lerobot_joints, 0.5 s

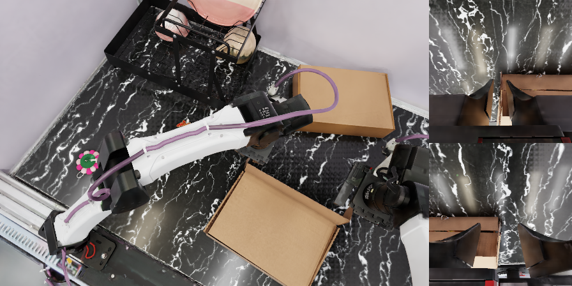R joints 6 104 83 -53 2 9, 368 -264 99, 29 -1 -96, -4 -100 0, 69. L joints -40 138 134 -74 -10 -37, 381 1 90, 26 1 -96, -4 -100 -2, 23. Camera 146 -20 750, 31 17 -94, 45 -89 -1
{"right_j1.pos": 6.3, "right_j2.pos": 104.3, "right_j3.pos": 83.3, "right_j4.pos": -53.2, "right_j5.pos": 2.2, "right_j6.pos": 8.7, "right_grip.pos": 80, "left_j1.pos": -40.1, "left_j2.pos": 138.5, "left_j3.pos": 134.2, "left_j4.pos": -74.4, "left_j5.pos": -9.8, "left_j6.pos": -36.6, "left_grip.pos": 27}

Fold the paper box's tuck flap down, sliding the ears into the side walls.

{"right_j1.pos": 10.3, "right_j2.pos": 89.8, "right_j3.pos": 78.1, "right_j4.pos": -53.2, "right_j5.pos": 6.4, "right_j6.pos": 12.9, "right_grip.pos": 81, "left_j1.pos": -44.3, "left_j2.pos": 124.5, "left_j3.pos": 124.3, "left_j4.pos": -66.5, "left_j5.pos": -15.5, "left_j6.pos": -31.4, "left_grip.pos": 28}
